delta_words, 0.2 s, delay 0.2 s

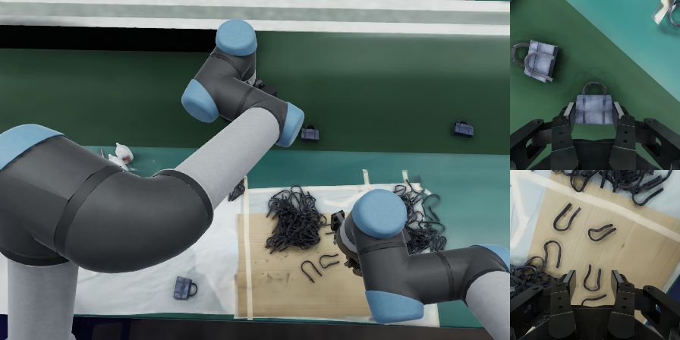R 190 921 192, 0 100 0, 40 0 -92, 42. L -37 951 541, -1 100 0, -78 -1 -62, 42. Camera 988, 0 93 38, 100 0 0

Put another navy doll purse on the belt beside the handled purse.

R down 14 near 1 close 18 L left 1 down 2 tipaway 0 close 40
